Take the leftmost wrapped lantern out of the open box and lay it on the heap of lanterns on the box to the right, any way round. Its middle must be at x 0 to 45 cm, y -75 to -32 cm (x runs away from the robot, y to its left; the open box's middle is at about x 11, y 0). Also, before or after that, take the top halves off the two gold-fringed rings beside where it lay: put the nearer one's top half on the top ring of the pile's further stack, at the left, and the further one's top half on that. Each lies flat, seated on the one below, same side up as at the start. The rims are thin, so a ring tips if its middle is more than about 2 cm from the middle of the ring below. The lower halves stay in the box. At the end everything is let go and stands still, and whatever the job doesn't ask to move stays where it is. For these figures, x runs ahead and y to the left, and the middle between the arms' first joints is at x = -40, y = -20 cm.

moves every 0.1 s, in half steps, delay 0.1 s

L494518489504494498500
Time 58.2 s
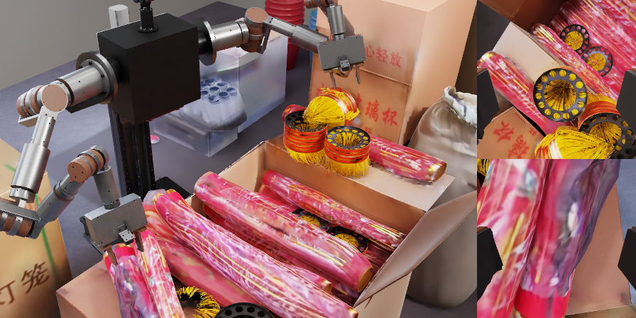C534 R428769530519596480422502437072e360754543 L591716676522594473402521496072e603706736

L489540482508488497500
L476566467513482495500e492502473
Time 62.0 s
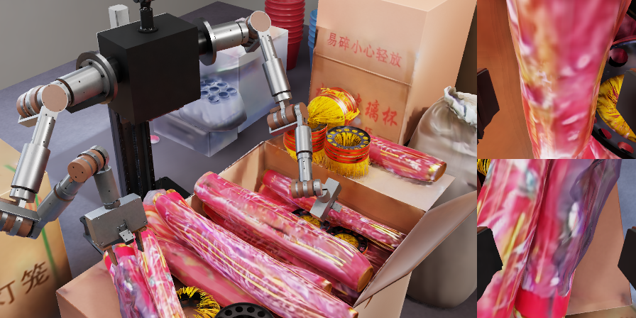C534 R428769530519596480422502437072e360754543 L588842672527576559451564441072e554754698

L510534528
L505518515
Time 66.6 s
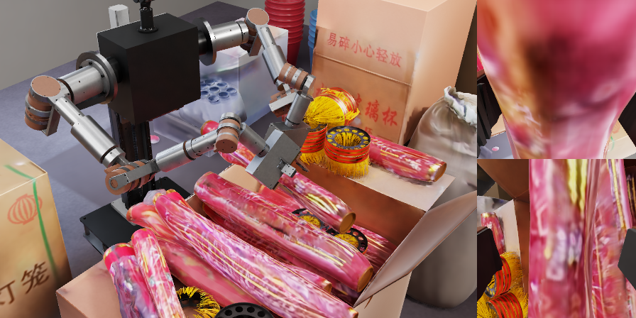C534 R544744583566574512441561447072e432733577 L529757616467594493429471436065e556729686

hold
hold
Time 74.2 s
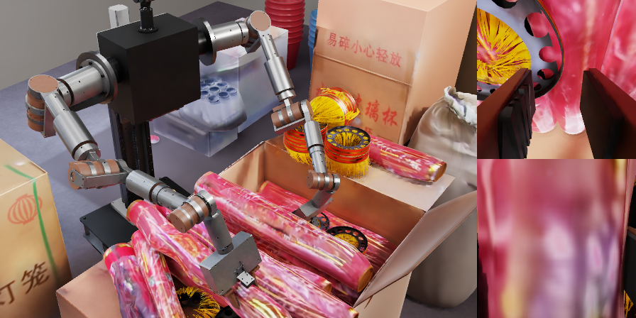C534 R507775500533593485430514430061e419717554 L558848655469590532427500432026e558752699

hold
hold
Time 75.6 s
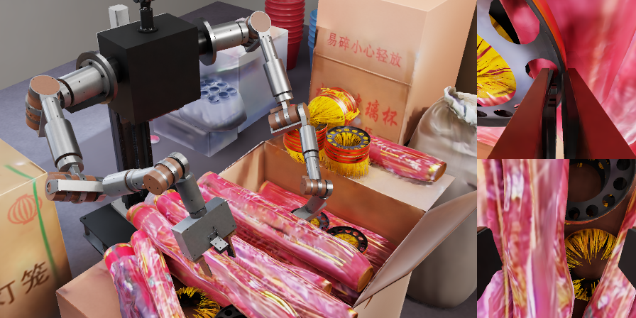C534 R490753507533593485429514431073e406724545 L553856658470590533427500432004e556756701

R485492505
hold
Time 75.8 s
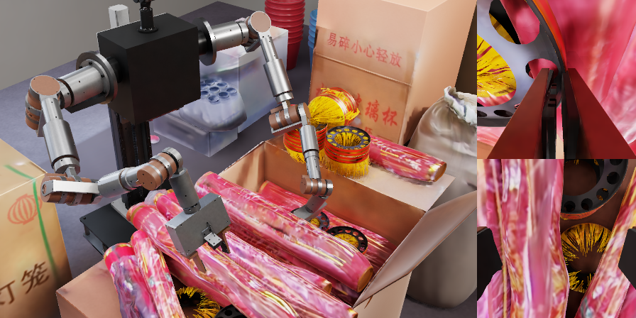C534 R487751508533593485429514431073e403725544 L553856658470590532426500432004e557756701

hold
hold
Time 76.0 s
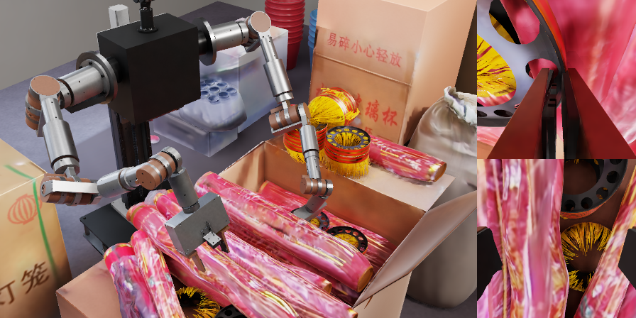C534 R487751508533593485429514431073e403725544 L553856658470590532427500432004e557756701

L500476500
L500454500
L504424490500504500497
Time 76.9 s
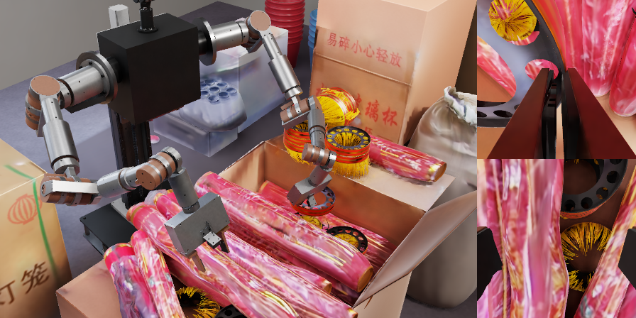C534 R487751508533593485429514431073e403725544 L554819652472589537421501439004e566749703

L502376480499512499497
L502376480499514499497
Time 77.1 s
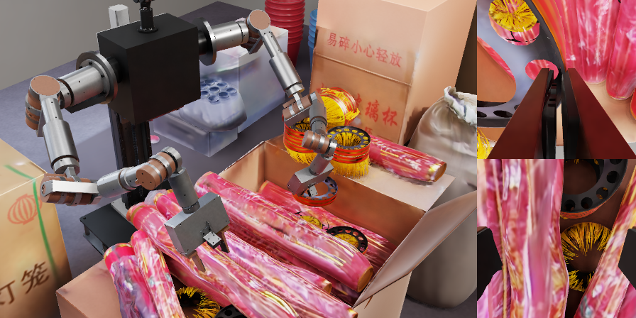C534 R487751508533593485429514431073e403725544 L554805651474589538419501442004e568743700

L502376480497514500497
L505374488497514500497
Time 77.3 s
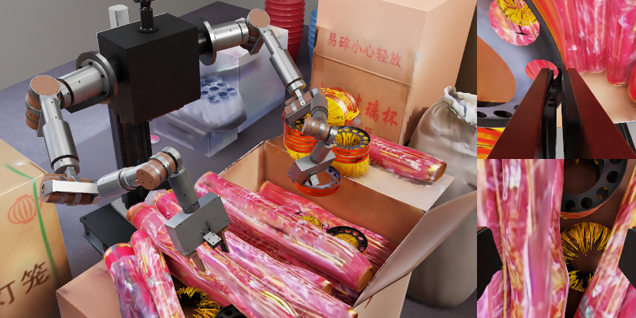C534 R487751508533593485429514431073e403725544 L555792649476589539416501446004e569737697

L510374495500514500497
L527390524500514500497
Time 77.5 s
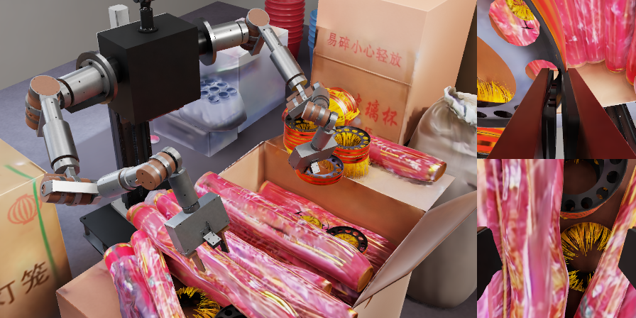C534 R487751508533593485429514431073e403725544 L555779648478589540413501451004e570731695

L543404553499516499497e558452532
L559444581499514499497e579472565
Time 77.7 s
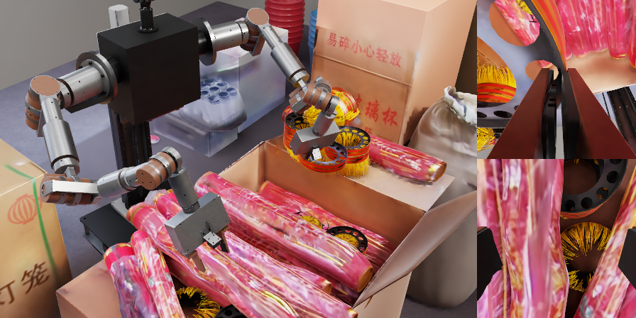C534 R487751508533593485429514431073e403725544 L558767652481589541410500456004e573725696

L568474598499512499497
L571496606501510499497
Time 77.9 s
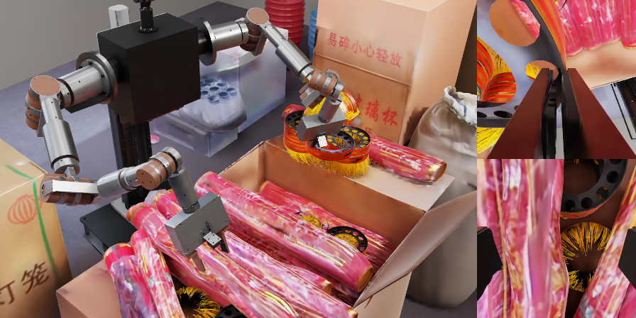C534 R487751508533593485429514431073e403725544 L564762661483590541408501461004e581723703

L568504606501510499497e577490603
L564508605500510500497e575474610
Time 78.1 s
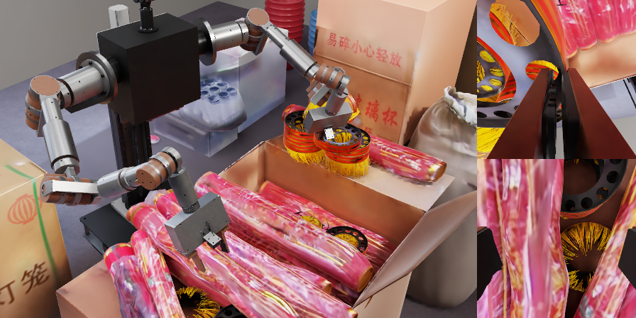C534 R487751508533593485429514431073e403725544 L571762672485589542406501465004e589724713

L567506605501508499497
L548520574
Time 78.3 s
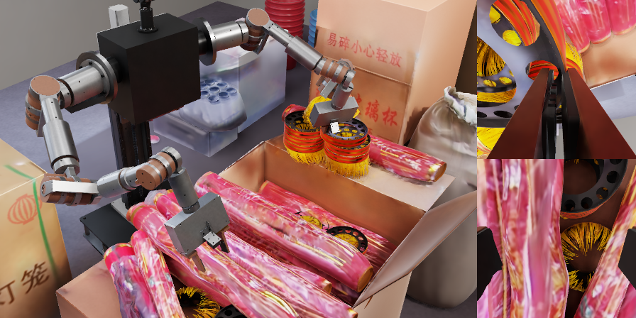C534 R487751508533593485429514431073e403725544 L578763683487589543405501468004e596722724

L530534547500504500497e528484558
L514534523e519478536
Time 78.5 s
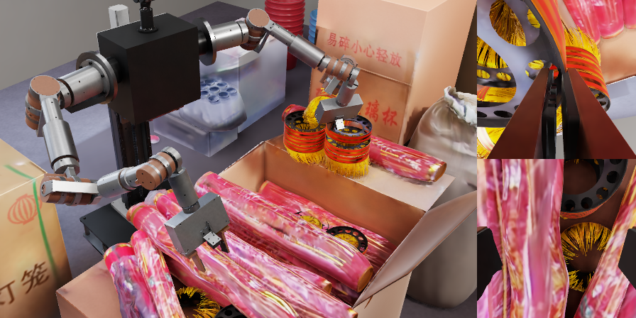C534 R487751508533593485429514431073e403725544 L582766690487589543405501470004e600722732

L509528514
L500516503
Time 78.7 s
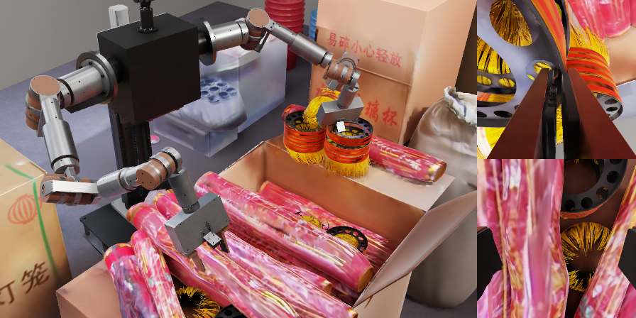C534 R487751508533593485429514431073e403725544 L584769692488589543404501471004e601720735

L499504501
hold
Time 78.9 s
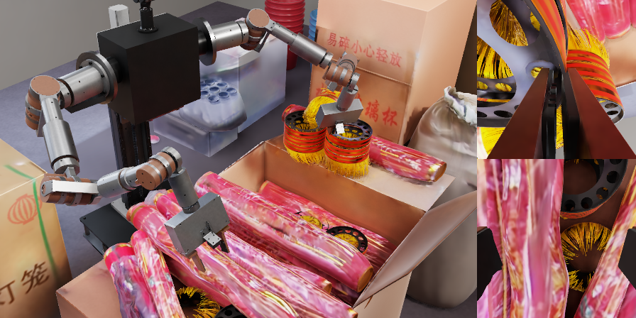C534 R487751508533593485429514431073e403725544 L584770692488589543404501471004e601720735

hold
L500500500500500500514
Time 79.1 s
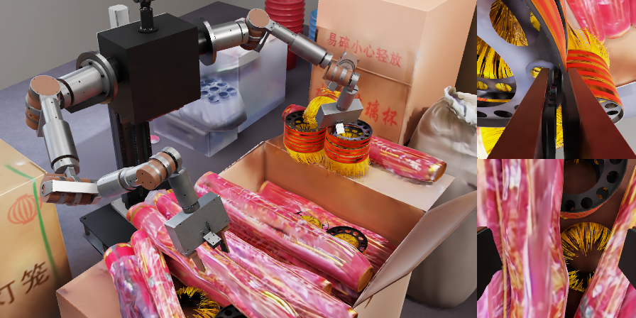C534 R487751508533593485429514431073e403725544 L584770692488589543404501471004e601720735

L500500500500500500514
L500500500500500500506
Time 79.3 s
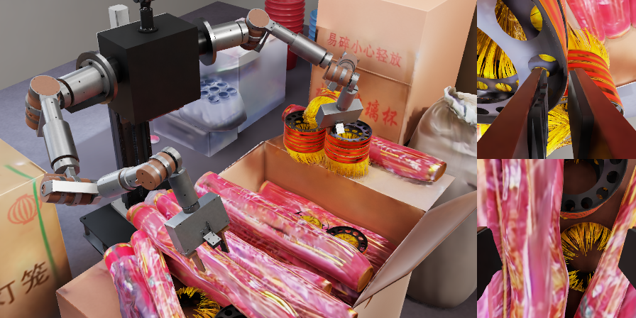C534 R487751508533593485429514431073e403725544 L584770692488589543404501471014e601720735

hold
hold
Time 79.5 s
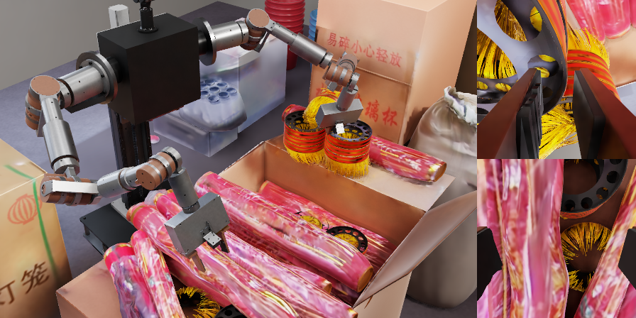C534 R487751508533593485429514431073e403725544 L584770692488589543404501471017e601720735

hold
L500486497500500500509
L500472497500500500509
L492470468499510499500
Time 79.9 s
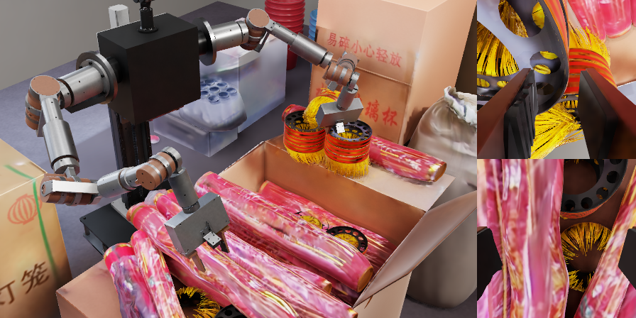C534 R487751508533593485429514431073e403725544 L584768692488589544404501471025e601720734

L482474440499520499500
L469486406496532499500
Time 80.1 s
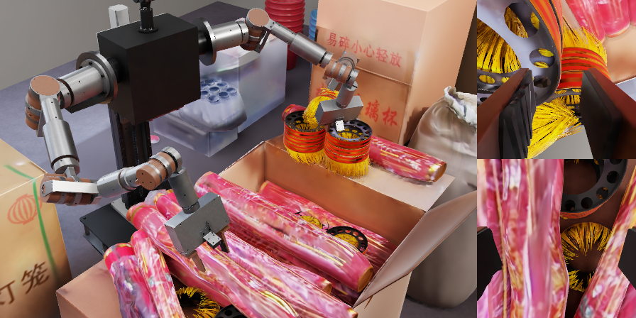C534 R487751508533593485429514431073e403725544 L583765688490589544403502476026e600718730

L463498384494538500500
L467518380496542499500
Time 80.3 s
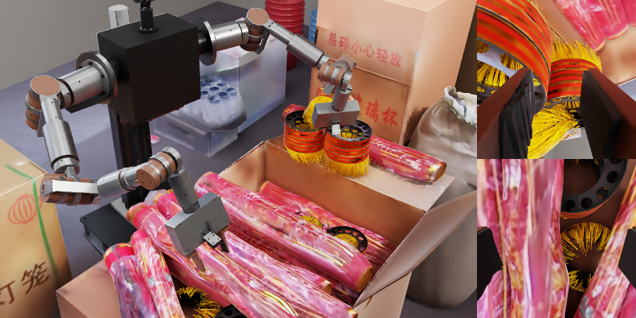C534 R487751508533593485429514431073e403725544 L580764677496590543401501488026e595717719

L472534382497546497500
L490566407503546497500
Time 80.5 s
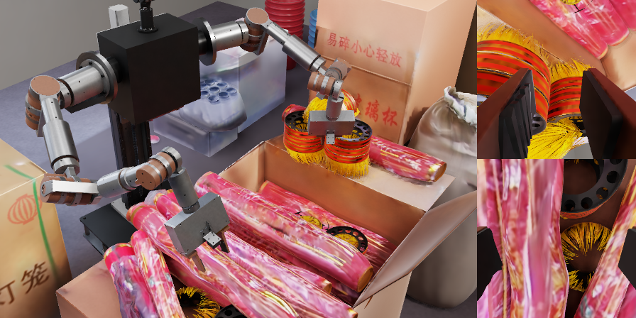C534 R487751508533593485429514431073e403725544 L577767664504591542400502505026e588717708

L505594429506544497500e428554439
L522612458508538497500e438572462
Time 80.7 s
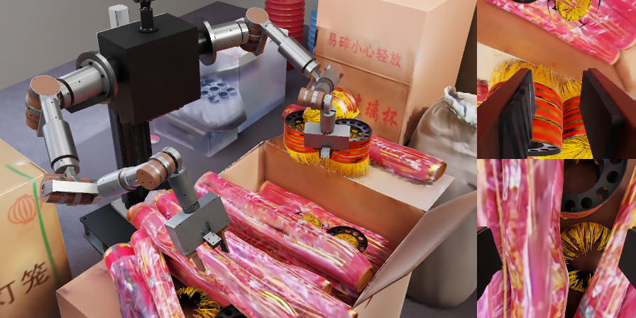C534 R487751508533593485429514431073e403725544 L577775655512590541403503523026e581719700

L523622475510534498500
L529622483511532497500
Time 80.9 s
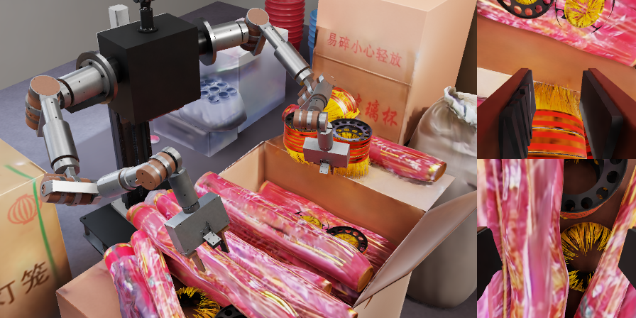C534 R487751508533593485429514431073e403725544 L579787650519589541407503536026e575726697

L531620487511532497500
L521618495511530497500e446566488
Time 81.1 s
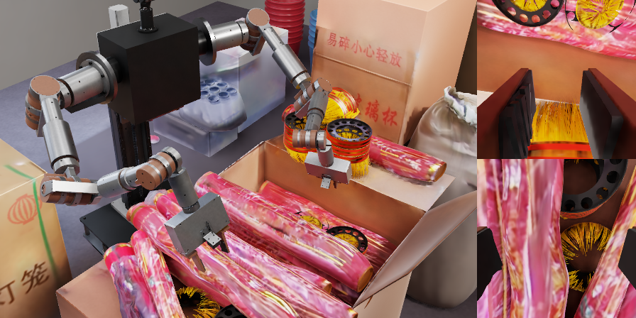C534 R487751508533593485429514431073e403725544 L583800648525587542412503548026e570730695

L514624499508528497500e439574493
L500626508506524500500
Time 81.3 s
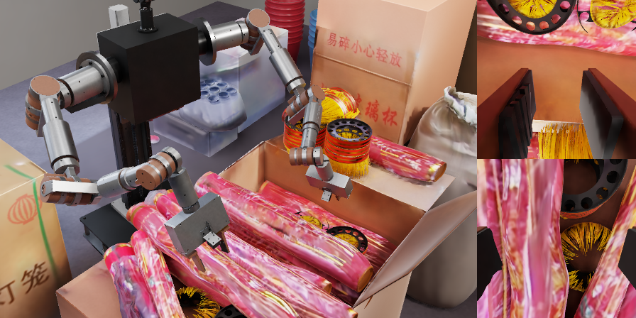C534 R487751508533593485429514431073e403725544 L586813647532585541418502558026e565737693

L498626517507522498500
L490616523506516500500
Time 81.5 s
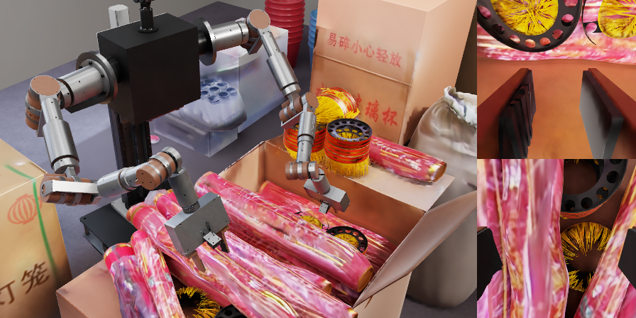C534 R487751508533593485429514431073e403725544 L586827648535585540424502565026e560743693

L483604525503512500500e449558511
L487576520503510500500e457550512
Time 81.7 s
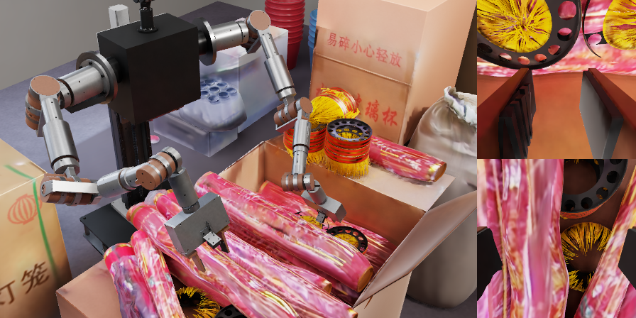C534 R487751508533593485429514431073e403725544 L586838650538584539428501569026e555748694

L487550518
L495524506
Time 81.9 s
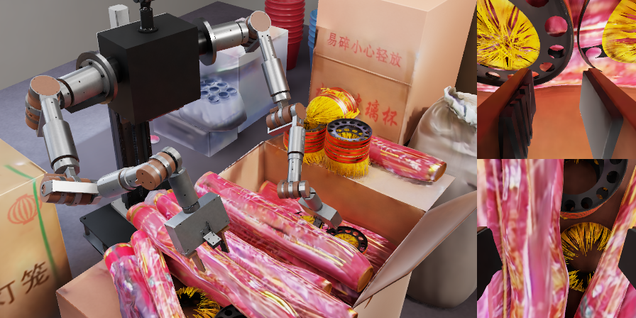C534 R487751508533593485429514431073e403725544 L584846652539584539430500571026e551753695

L496506502
hold
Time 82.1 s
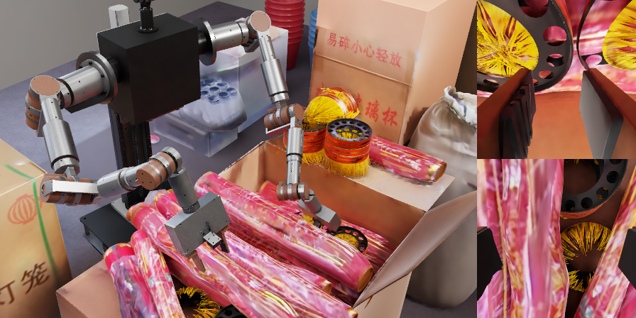C534 R487751508533593485429514431073e403725544 L584848652539584538430500571026e549753694

hold
L505516510
L506532520
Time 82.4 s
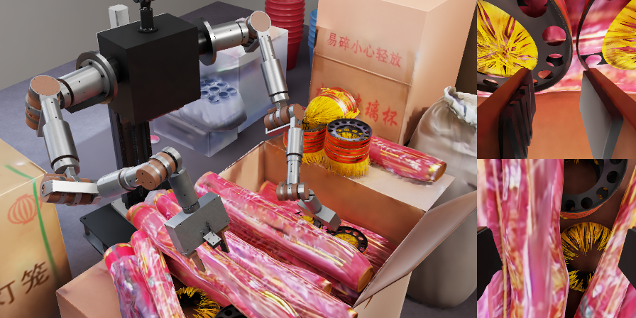C534 R487751508533593485429514431073e403725544 L584848653539584538430500571026e549754694

L510540525
L511544526e487528518
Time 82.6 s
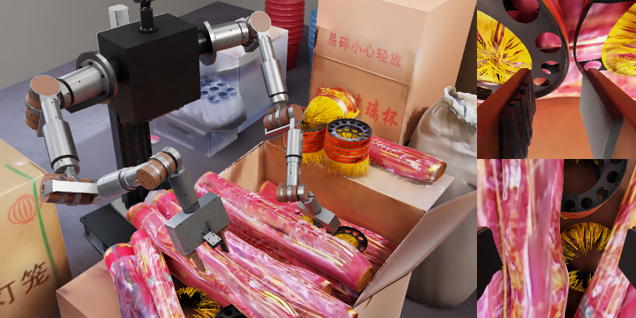C534 R487751508533593485429514431073e403725544 L584852654539584538430500571026e549755695

L511534521500502500491e486524515
L499528516499500501491e490512507
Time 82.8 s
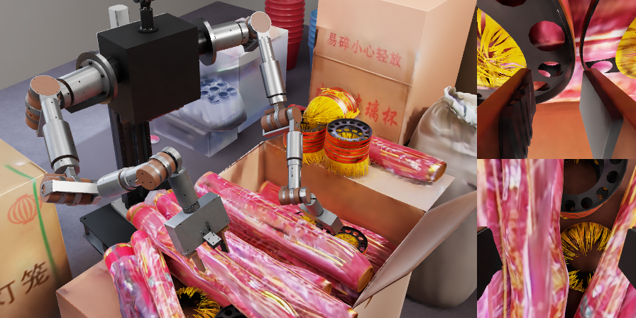C534 R487751508533593485429514431073e403725544 L586856657540583538430501571023e548757697

L502512507500500500479
L500502503501500499481
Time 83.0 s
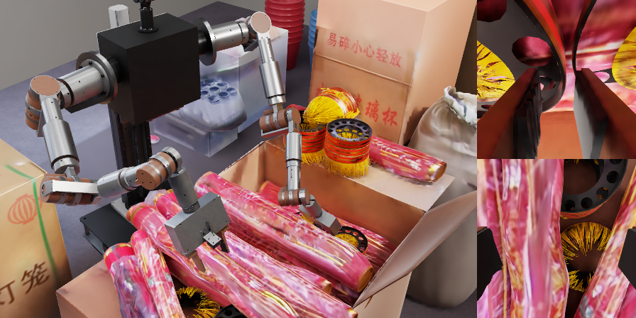C534 R487751508533593485429514431073e403725544 L586858658540584538431501572004e547759697

L500500500
hold
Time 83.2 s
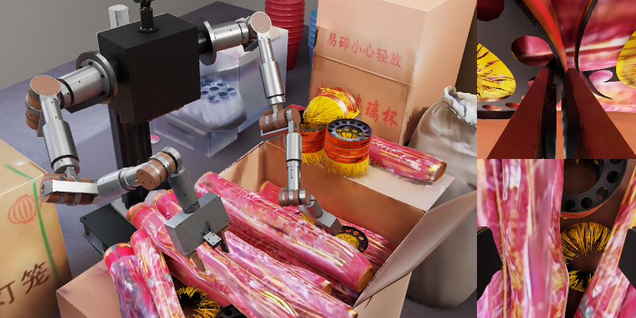C534 R487751508533593485429514431073e403725544 L587858658540583538431501572004e547758697

hold
L500490500
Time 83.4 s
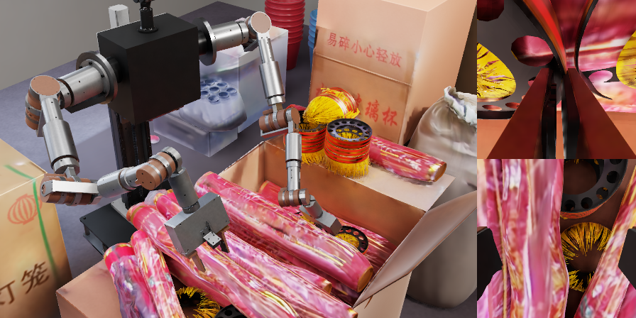C534 R487751508533593485429514431073e403725544 L587858658540583538431501572004e547759697

L500480500
L501488501
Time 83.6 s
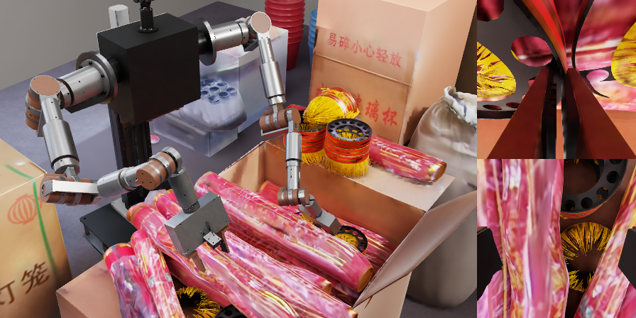C534 R487751508533593485429514431073e403725544 L586857658540584538431501572004e547759698

hold
hold
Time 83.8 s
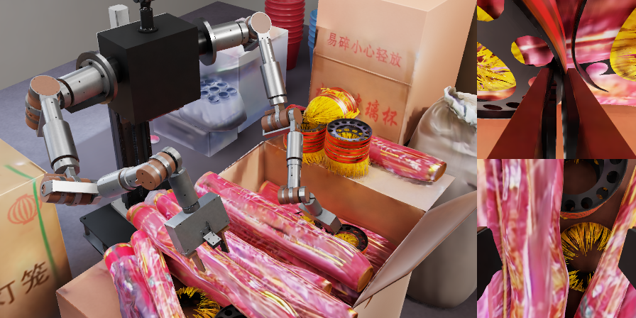C534 R487751508533593485429514431073e403725544 L586856658540583538431501572004e549760699

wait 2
L501478499
L501456499
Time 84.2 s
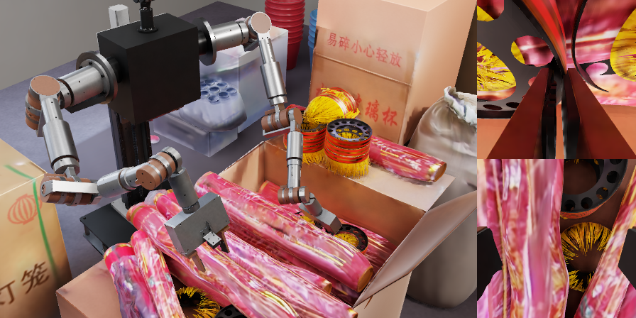C534 R487751508533593485429514431073e403725544 L586855658540583538431501572004e550760700

L518432484497494503497
L533414467496490504497
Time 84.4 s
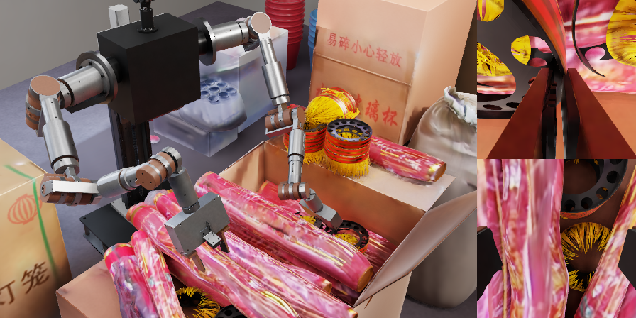C534 R487751508533593485429514431073e403725544 L586850658539584538430500571004e553759701

L542402454494486503497
L542398449494486503497
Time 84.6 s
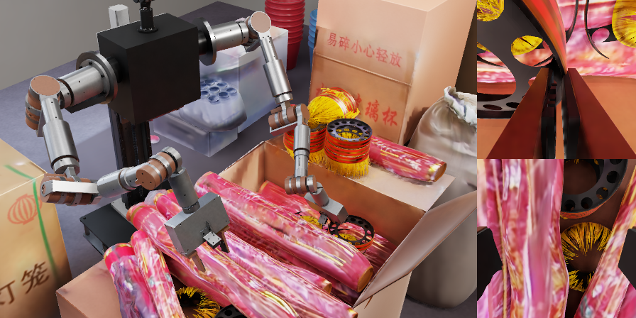C534 R487751508533593485429514431073e403725544 L590840654536585539427500568004e556755699

L533388455493484502497
L521384462492480503497
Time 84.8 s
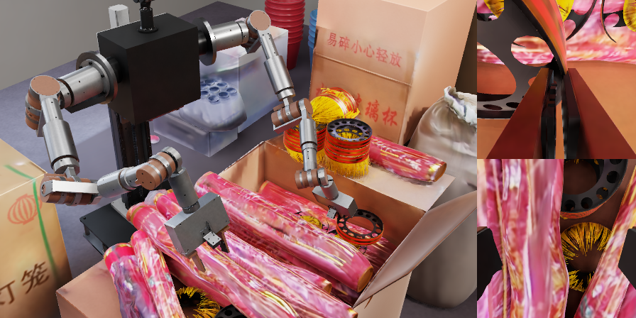C534 R487751508533593485429514431073e403725544 L595829650533586539423501564004e558747695

L503382476490480505497
L489380485492478503497
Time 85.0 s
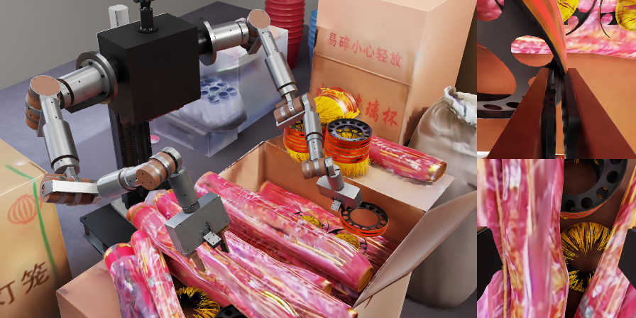C534 R487751508533593485429514431073e403725544 L595817646529587539419501558004e560741693

L479384494492478503497
L472382498492478503497
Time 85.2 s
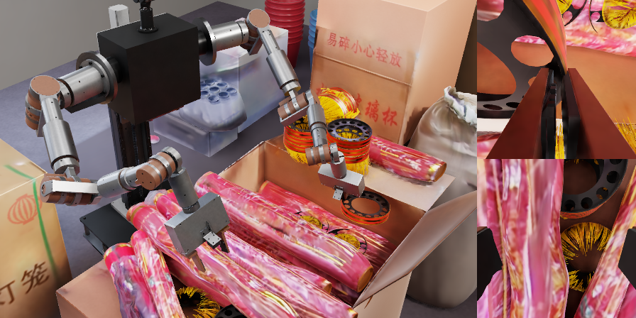C534 R487751508533593485429514431073e403725544 L593804646525589539414501551004e563738693

L470386503490478505497
L469384501489478503497
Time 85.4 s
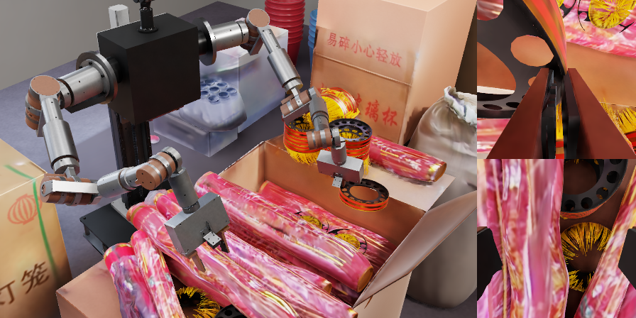C534 R487751508533593485429514431073e403725544 L590792646520590539410501543004e565736694

L469386501490478502497
L470384503492478503497
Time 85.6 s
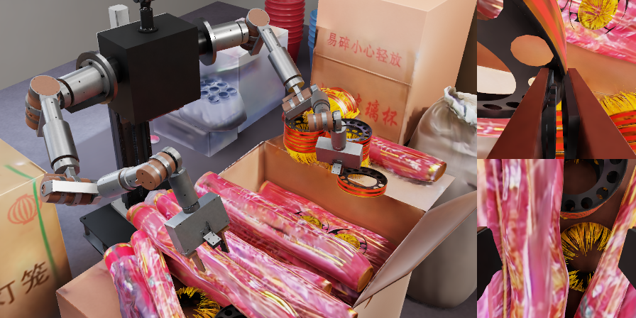C534 R487751508533593485429514431073e403725544 L587779647516591537406502535004e567733693

L473390524493474505497e523464502
L475396545494470503497e549456523
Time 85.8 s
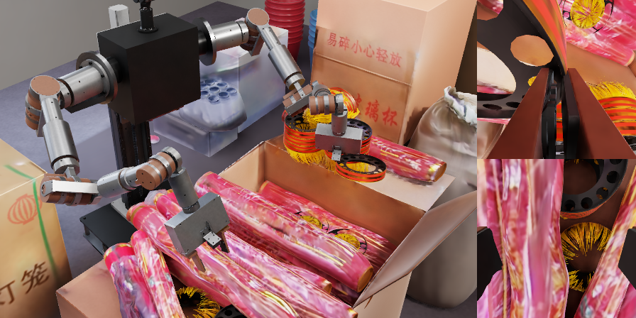C534 R487751508533593485429514431073e403725544 L582764649509593536403501523004e569728694

L488426578501470501497
L499452605508470500497
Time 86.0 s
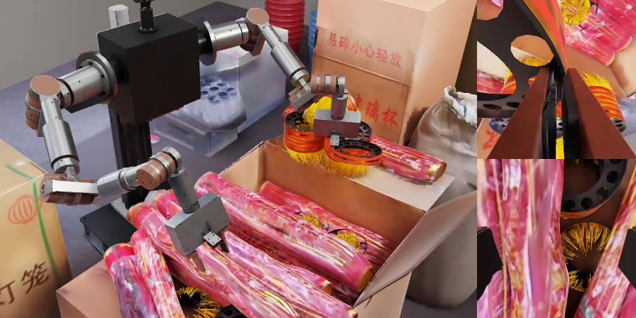C534 R487751508533593485429514431073e403725544 L580757654505593536401500514004e574725697

L512482620513472498497e596466599
L516502621513476498497
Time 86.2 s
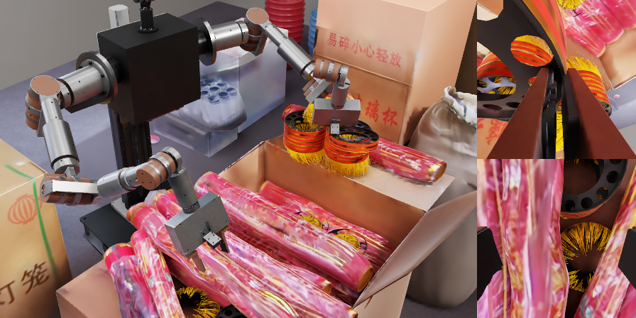C534 R487751508533593485429514431073e403725544 L580753666500592540400499502004e585720706

L516508618514476499497
L512514611513478501497e554496598
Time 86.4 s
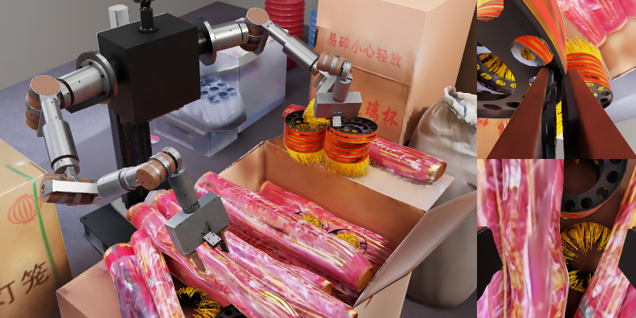C534 R487751508533593485429514431073e403725544 L582754679497590544400500493004e592719716

L510526580513484501497
L508536551516490501497
